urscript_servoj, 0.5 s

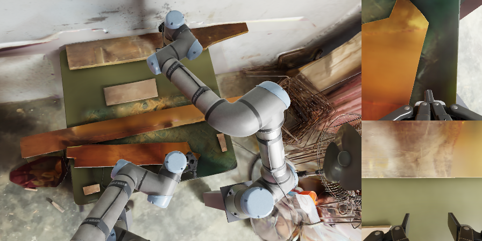R joints -65 -133 -67 -68 90 24, 748 -105 87, 2 0 -100, 2 -100 0, 60. L joints -125 -85 -139 -46 90 54, 205 -4 61, 0 0 -100, -100 -1 0, 0. Camera 120 86 1239, 25 -15 -96, -20 -97 10
servoj([-1.1330, -2.3225, -1.1778, -1.1947, 1.5673, 0.4102]) # right
rq_move(80) # right
servoj([-2.1835, -1.4911, -2.4263, -0.7971, 1.5733, 0.9405]) # left
rq_move(254) # left

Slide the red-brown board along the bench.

rq_move(82) # right
servoj([-2.1856, -1.5945, -2.4690, -0.6523, 1.5730, 0.9384]) # left
rq_move(255) # left
